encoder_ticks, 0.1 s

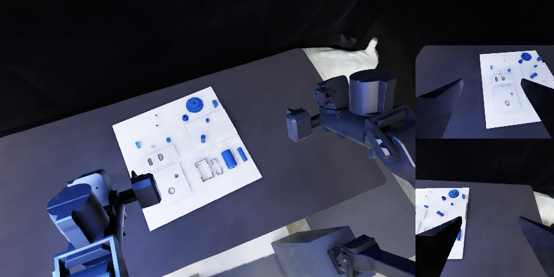R joints 3 76 78 -44 -1 -1, 377 -232 271, 74 4 -67, 6 -100 0, 85. L joints 0 70 73 -43 1 0, 353 245 276, 76 -2 -65, -2 -100 1, 86. Camera 172 98 799, 36 -13 -92, -35 -94 0
2079,2916,2932,1551,2041,2041,85,2043,2843,2878,1555,2058,2049,86

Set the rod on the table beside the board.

2149,3048,2987,1583,2043,2042,85,2043,2843,2878,1555,2058,2049,86
